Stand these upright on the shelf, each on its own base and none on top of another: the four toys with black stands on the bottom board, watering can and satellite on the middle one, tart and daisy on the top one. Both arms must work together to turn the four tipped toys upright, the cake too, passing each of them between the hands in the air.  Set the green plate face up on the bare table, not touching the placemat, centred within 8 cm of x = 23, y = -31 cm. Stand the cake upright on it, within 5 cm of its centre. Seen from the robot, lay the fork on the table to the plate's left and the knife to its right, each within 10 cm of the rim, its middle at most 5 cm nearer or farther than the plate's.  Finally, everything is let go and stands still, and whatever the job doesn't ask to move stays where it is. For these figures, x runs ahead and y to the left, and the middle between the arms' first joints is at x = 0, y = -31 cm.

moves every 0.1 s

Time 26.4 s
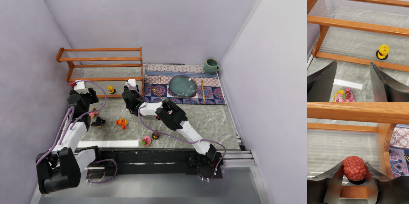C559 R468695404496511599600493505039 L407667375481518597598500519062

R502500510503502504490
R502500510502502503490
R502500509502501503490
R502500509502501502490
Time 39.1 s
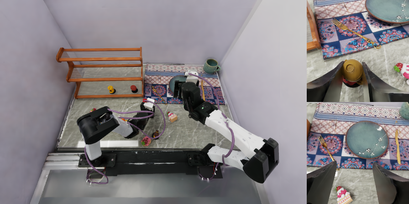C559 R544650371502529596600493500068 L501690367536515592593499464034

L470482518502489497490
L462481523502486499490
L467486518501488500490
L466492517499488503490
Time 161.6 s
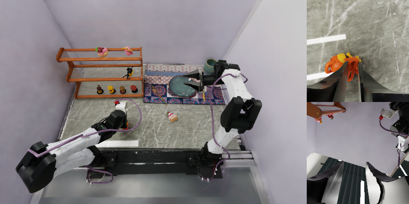C559 R544640373408536514498533406043 L459699344517566574598493484020

R497498498522493492500 L502465506500496495490
R496497498527492491500 L509463510498491489490
R497496499530492490500 L513467512495487485490
R495494499533491490500 L517473512492485482490
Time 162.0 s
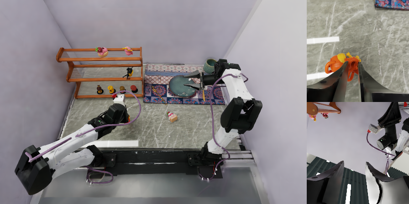C559 R545641373410540516506549413041 L463685348518563575598482492020

R494493499534490489500 L519477512490484481490
R493493499535489489500 L520476512490483479490
R493494500535490489500 L521474512491483478490
R494494500535490489500 L522473513491482477490
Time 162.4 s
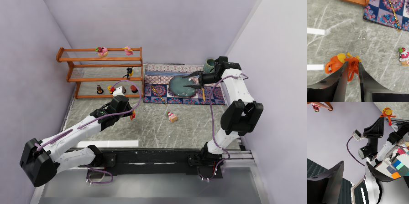C559 R544640372412543519516566427041 L469678352518565574594467507020

R494494500535490489500 L522474513491482477490
R494496500534490489500 L523474513491483477490
R494498501534490489500 L523474512491483477490
R494499502534490489500 L524473512491483477490
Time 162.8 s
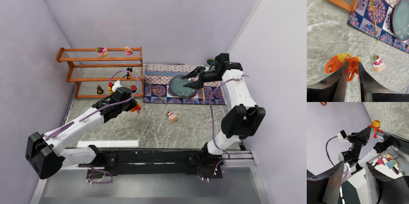C559 R542638371414545525530583453041 L476668358518566573580447528020

R494500501533490489500 L524473512491484477490
R495501502533490489500 L524474512491484477490
R495502502533490489500 L525474510491484477490
R495502503533490489500 L525474510490484477490
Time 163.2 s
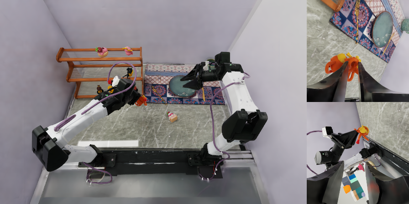C559 R541637369416545530540589478041 L483659364520566572561434544020

R494501503533490489500 L526473510490484477490
R494500504534490489500 L525473511490484477490
R495499505534490489500 L525474511491484477490
R495499505534491489500 L525474510491484477490
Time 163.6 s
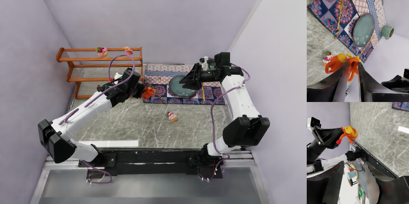C559 R540637368417544534549587505041 L490649369522566572537426556020

R495499506534491489500 L525474510490484477490
R495499506534491488500 L521479508491486481490
R495497507535490488500 L517484506492489484490
R495497508535491489500 L509494501494493490490
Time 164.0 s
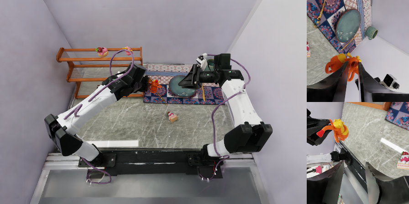C559 R538637367418543539555578531041 L496642372524566572515425564020

R495498507535491489500 L505499499495496494490
R495498507534491489500 L503501498497499497490
R494495508535491489500 L503501498
R494494509535491489500 L504500498
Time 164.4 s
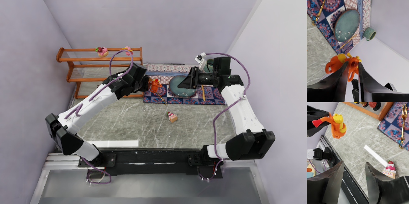C559 R537637365418540542557564551041 L496642372524567571511426566020

R495495509535491489500 L504500498
R495495509535491489500 L503500498
R495494510535491489500 L503500498
R494494509535491489500 L502500499
